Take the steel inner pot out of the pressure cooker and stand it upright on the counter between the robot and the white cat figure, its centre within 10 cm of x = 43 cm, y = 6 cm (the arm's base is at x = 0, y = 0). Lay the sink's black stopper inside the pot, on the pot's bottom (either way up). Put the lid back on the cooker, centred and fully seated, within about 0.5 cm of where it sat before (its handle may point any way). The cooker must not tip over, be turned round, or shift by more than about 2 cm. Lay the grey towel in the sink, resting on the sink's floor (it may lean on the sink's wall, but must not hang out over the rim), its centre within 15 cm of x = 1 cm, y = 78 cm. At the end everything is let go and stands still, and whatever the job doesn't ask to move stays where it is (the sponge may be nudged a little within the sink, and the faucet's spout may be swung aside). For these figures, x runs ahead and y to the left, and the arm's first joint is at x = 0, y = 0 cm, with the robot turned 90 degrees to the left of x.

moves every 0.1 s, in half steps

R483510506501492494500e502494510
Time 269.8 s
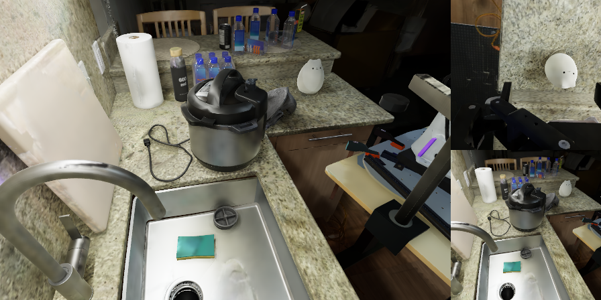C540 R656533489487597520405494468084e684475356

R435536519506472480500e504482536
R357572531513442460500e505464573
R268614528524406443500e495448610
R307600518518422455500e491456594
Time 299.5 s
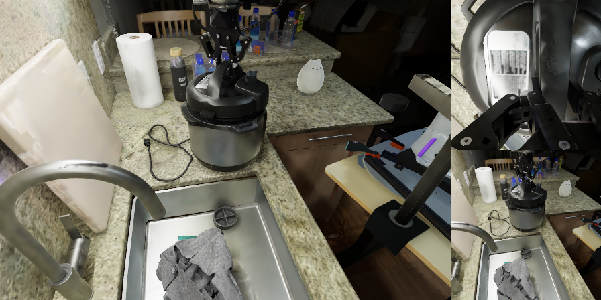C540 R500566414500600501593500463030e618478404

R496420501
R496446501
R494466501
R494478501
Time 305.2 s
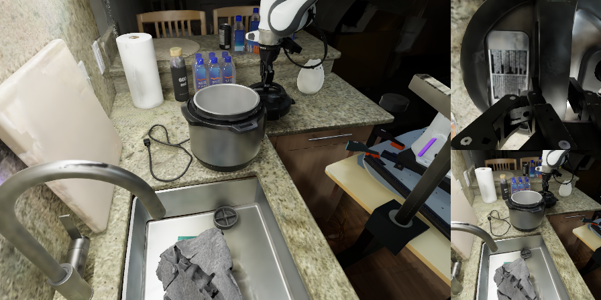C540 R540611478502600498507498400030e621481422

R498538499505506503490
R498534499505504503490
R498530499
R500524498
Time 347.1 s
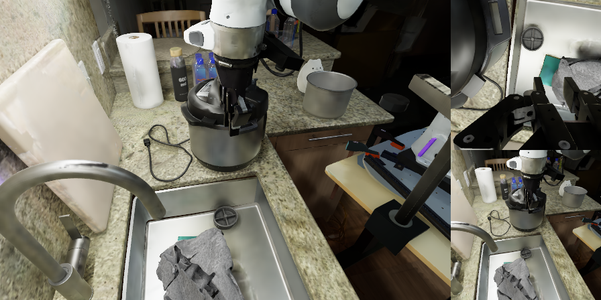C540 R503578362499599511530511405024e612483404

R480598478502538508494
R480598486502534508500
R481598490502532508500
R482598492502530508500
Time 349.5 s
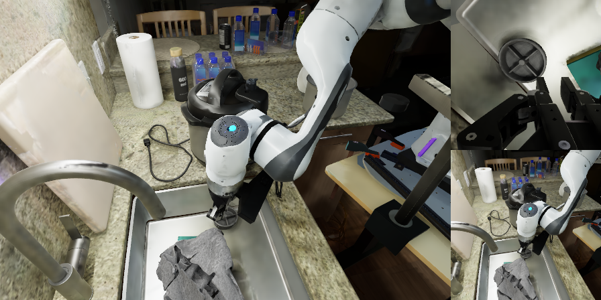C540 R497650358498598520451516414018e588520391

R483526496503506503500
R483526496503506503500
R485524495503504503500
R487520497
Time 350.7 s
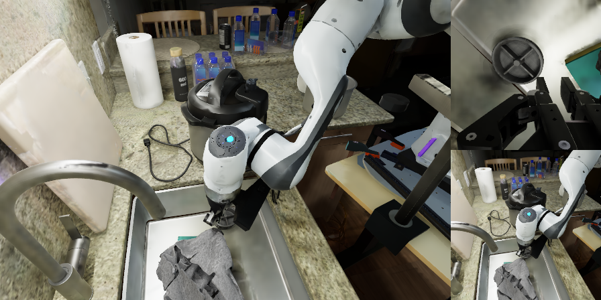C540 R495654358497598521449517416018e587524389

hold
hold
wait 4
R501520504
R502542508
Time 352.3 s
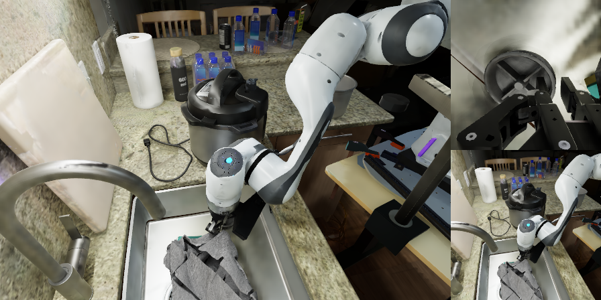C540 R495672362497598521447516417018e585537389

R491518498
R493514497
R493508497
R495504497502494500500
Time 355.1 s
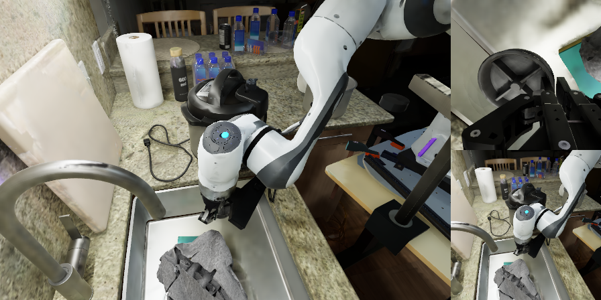C540 R491650357496598522449517416008e587524388

R528484504
R525482502
R523482501
R521490501
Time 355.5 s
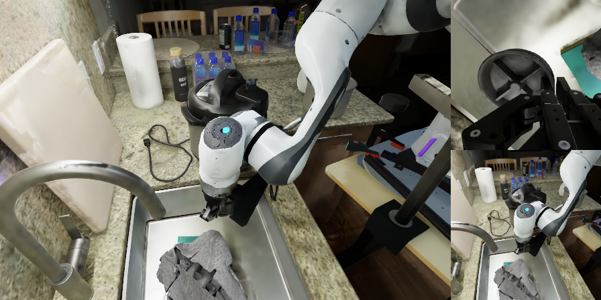C540 R493648357496598521449516416008e587522389

R518498500
R512506499
R506508499
R500508498
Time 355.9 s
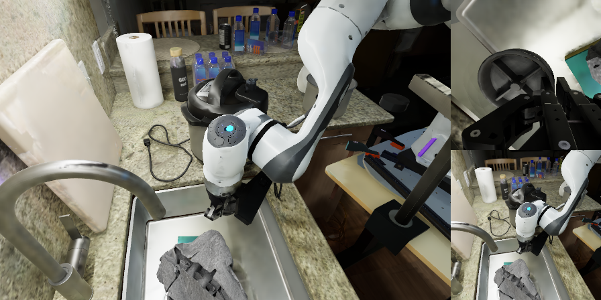C540 R496648358498598522449518416008e588519389

R493506497
R491504498
R491502498
R491502496
R491502496
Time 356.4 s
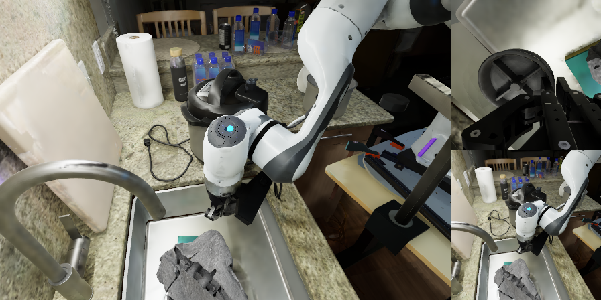C540 R496648358498598521449517416008e588520389

R493504497
R493504497
R496504499
R496504499
R496504499
R496504499
R496504499
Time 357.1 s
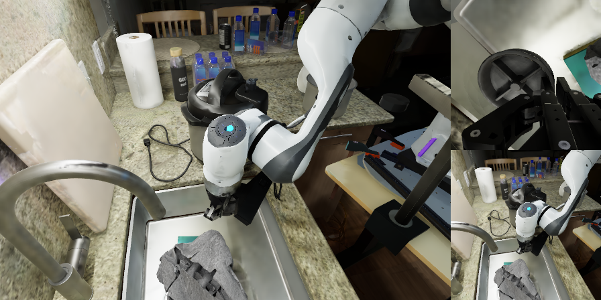C540 R495648357497598521449517416008e588520389

R496502499
R498502500
hold
hold
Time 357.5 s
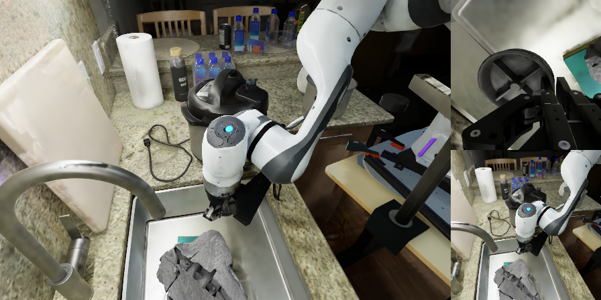C540 R495648357497598521449516416008e588520389

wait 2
R501474498
R503448495
R508404490498498499492
R514364491
R527336494499498494492
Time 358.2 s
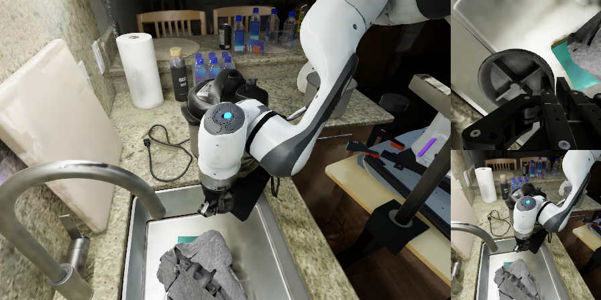C540 R492641354495598519448513416008e589517389

R541324499500498492492
R550322503500498490492
R554326504500498490492
R557332507500496490492
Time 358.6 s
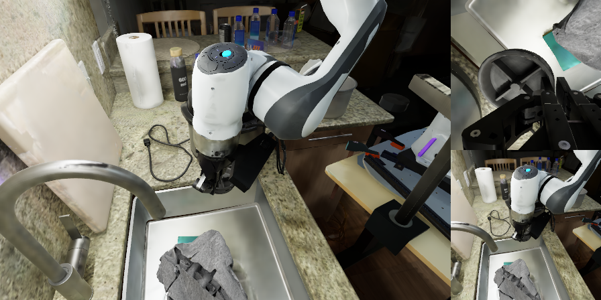C540 R492612351495599516448511415008e596502390

R558336511500496490492
R571342522499496488492
R582346532497496488492
R596362549498496490492
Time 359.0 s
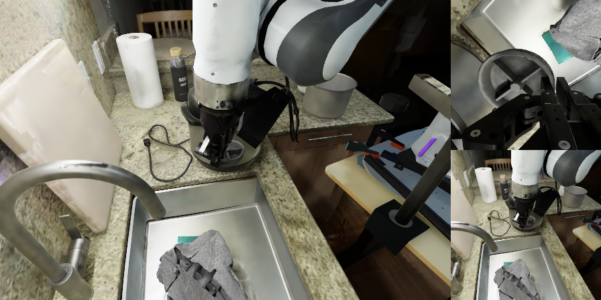C540 R496589350497599513448510415008e604491392

R607378563500496490492
R613406572502498491492
R616428574502498491492
R618450575503498493492
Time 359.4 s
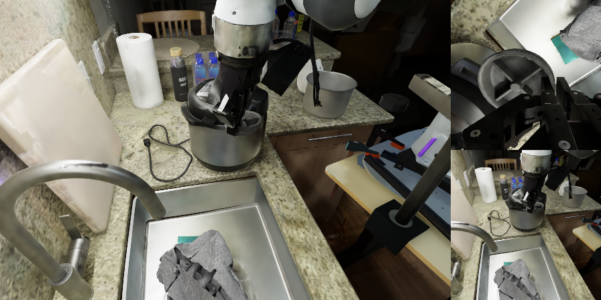C540 R506574358499599511448508415008e616479396

R619462577503496493492
R614470576503496495492
R610474575
R608478575
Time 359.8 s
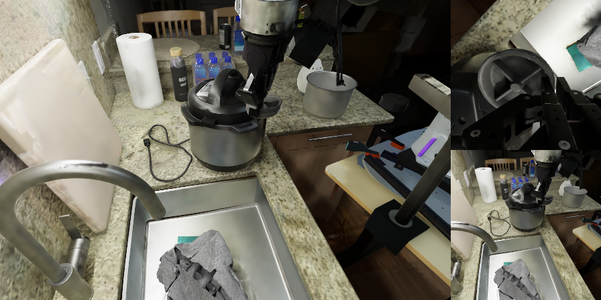C540 R518569367502599510449510414008e629471396

R606480574502496500492
R606482576
R605482578500498500492
R603484579
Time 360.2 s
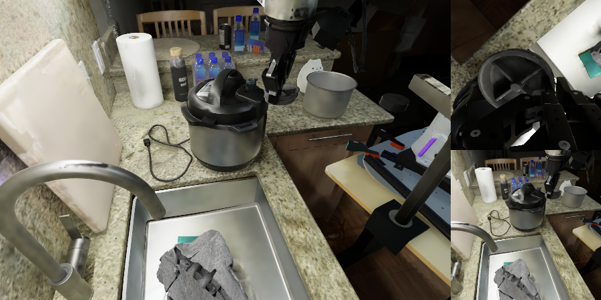C540 R529566376503600509450509414008e642466394

R599484582
R599486582
R597488580
R595492582500498502492
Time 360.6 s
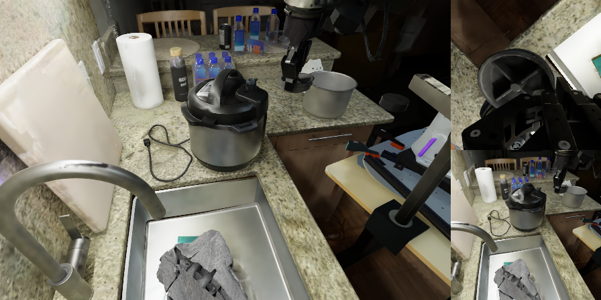C540 R540564386503600509449509414008e654463390

R593494583
R589498582
R587500582
R587504582
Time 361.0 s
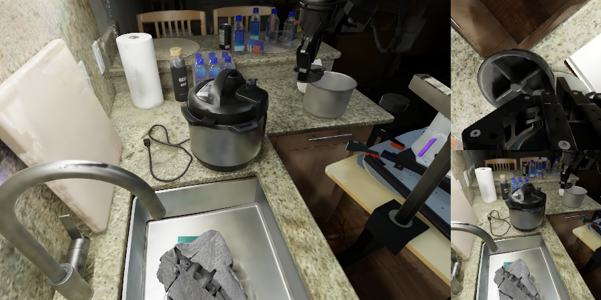C540 R550563398504600508449509414008e664463387

R585504581
R583508581500496502492
R579510582
R576512581
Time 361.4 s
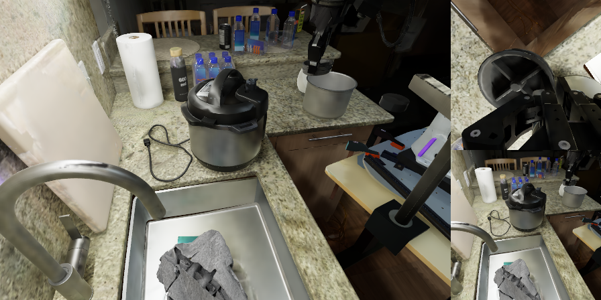C540 R558563408504600508450509414008e671463384

R573514582
R573516582
R570518580
R569520583499498502492
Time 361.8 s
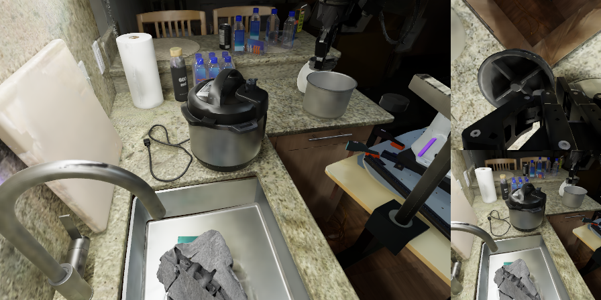C540 R567565422504600507450508414008e676464383

R569520584
R567520583
R567520583
R567520585
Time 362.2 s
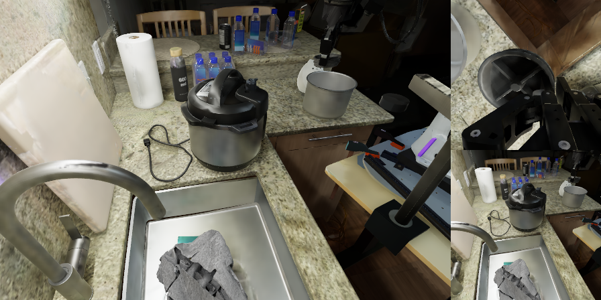C540 R575568434503600505449506414008e678464383

R567518585504496501492
R570518586506496499492
R570518586506496499492
R569518584506496499492
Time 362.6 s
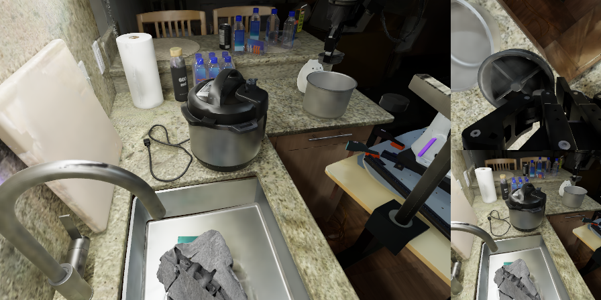C540 R581570445503600504449505414008e678464383

R567520585504496499492
R568520587504494499492
R565522585503494497492
R565524585503494497492
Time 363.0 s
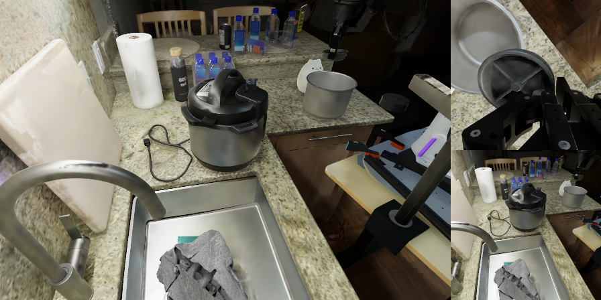C540 R590572458502600505449505414008e677464384

R563526586503496497492
R561526584503496497492
R561532584503496497492
R559536585503496495492
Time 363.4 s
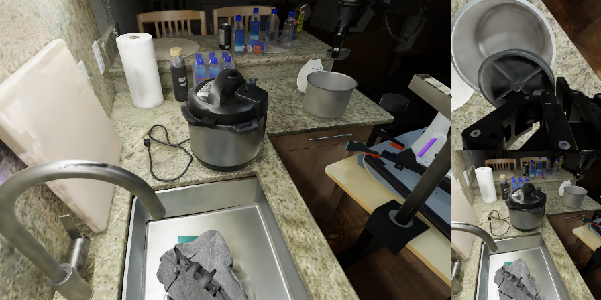C540 R597574469502600505449505414008e675463387

R554538582503494495492
R548552573501494496492
R540564567501494496492
R533582552501496496492
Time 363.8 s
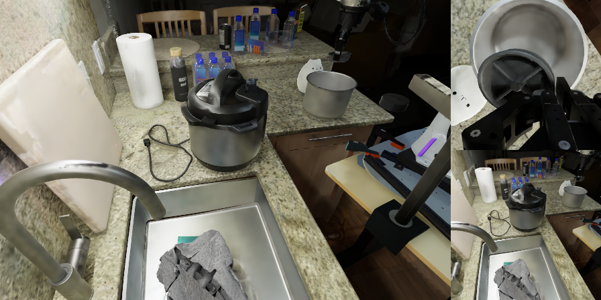C540 R604582480502600505449505414008e670462393

R526592539501496496492
R518600525501494496492
R515604513501494496492
R514606505501494496492
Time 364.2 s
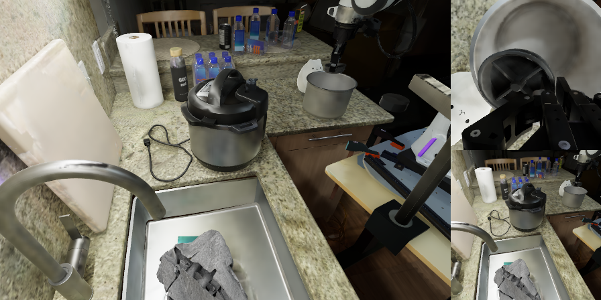C540 R605595483503600505449505414008e662463403

R513606501501496498492
R515604501
R514604499
R512604499
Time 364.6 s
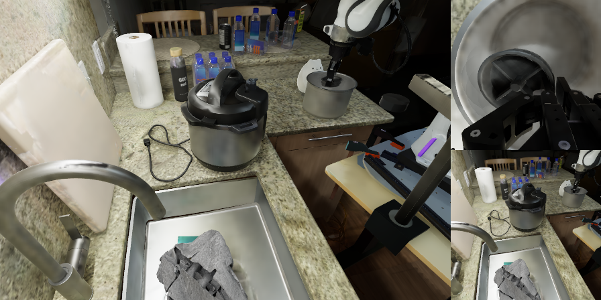C540 R606610484503600505449506414008e654465412

R512604497
R510596498
R507586496
R505570497
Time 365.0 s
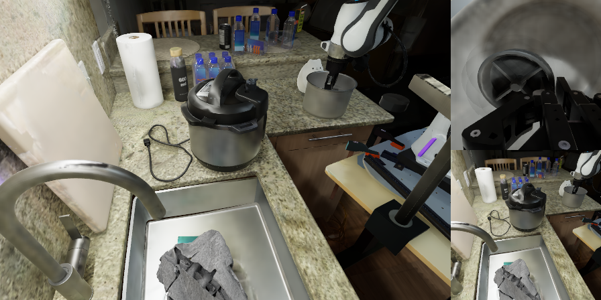C540 R607623484504600505449507414008e646469422

R502556500
R500546502
R500540502
R500528502
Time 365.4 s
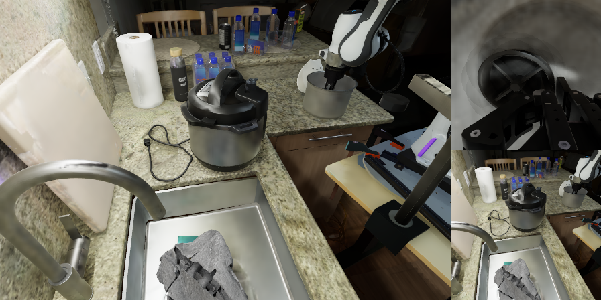C540 R607630484504600506450507414008e641472427

R500518500
R500508500
hold
R500502498500498502514
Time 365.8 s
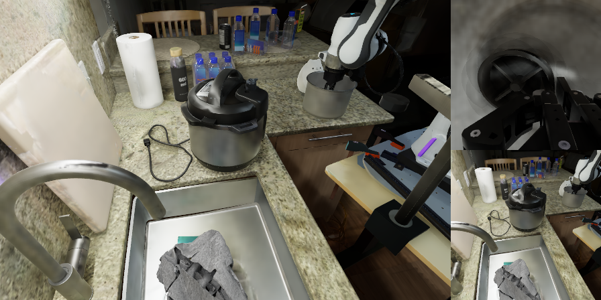C540 R607632484504600506450507414008e640473429

R501502498500498500514
R501502498500498500514
R503502497500498500506
R503502497
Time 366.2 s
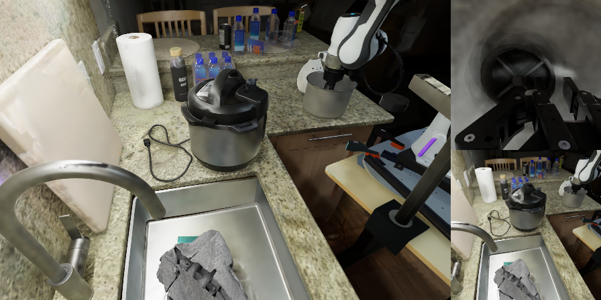C540 R607632484504600506450507414022e640473429

R503502497
R503500497
R501500496
hold
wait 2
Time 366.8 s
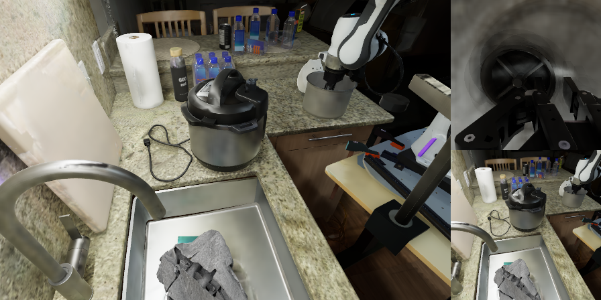C540 R607632484504600506450507413022e640474429

R501478498
R500458500
R500434500
R503414495
